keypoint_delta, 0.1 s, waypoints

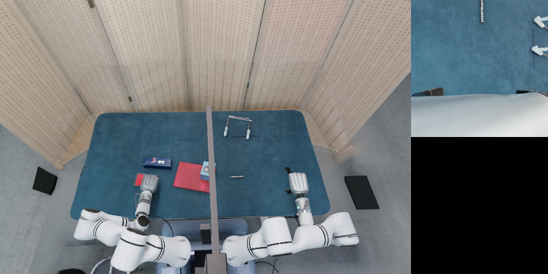R 432 1156 450, -38 82 42, -4 -47 88, 102, tips -23 69 134, -35 160 136, -34 87 88, -48 86 75, -63 84 62. L -267 1265 436, 18 98 -3, 14 1 99, 96, tips 13 77 132, 27 163 136, 35 91 91, 42 91 65, 60 93 55. Camera 1300, 1 85 52, 100 -1 0

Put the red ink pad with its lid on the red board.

R482509505493495511495498496t500501499i500498500 L484498514503498507500500496t500500500i500499500
